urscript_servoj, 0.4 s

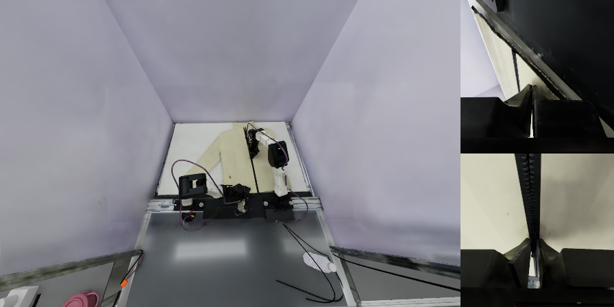R joints 18 129 103 -66 -6 14, 364 -159 33, -7 9 -99, 6 -99 -10, 9. L joints -81 105 36 31 4 89, 94 -114 26, 6 -79 -60, -11 60 -79, 0. Camera -153 16 959, 51 0 -86, -1 -100 -1
servoj([0.3085, 2.2568, 1.7934, -1.1479, -0.1097, 0.2439]) # right
rq_move(230) # right
servoj([-1.4085, 1.8284, 0.6365, 0.5395, 0.0724, 1.5574]) # left
rq_move(255) # left

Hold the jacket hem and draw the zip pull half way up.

servoj([0.2996, 2.2727, 1.8311, -1.1184, -0.0999, 0.2339]) # right
rq_move(255) # right
servoj([-1.4078, 1.8262, 0.6371, 0.5097, 0.0755, 1.5555]) # left
